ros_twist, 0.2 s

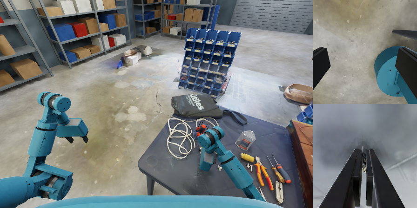R 420 -261 20, 0 1 -100, -94 34 1, 4. L 476 416 179, 5 -2 -100, 0 -100 2, 72. Base. Camera 59 2 800, 75 0 -66, 0 -100 0

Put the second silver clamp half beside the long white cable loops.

right_twist: {linear: {x: 0.002, y: -0.005, z: 0.000}, angular: {x: 0.00, y: 0.00, z: 0.00}}
right_gripper: {position: 0.000}
left_twist: {linear: {x: 0.000, y: 0.000, z: 0.000}, angular: {x: 0.00, y: 0.00, z: 0.00}}
left_gripper: {position: 0.072}
cmd_vel: {linear: {x: 0.000, y: 0.000}, angular: {z: 0.00}}
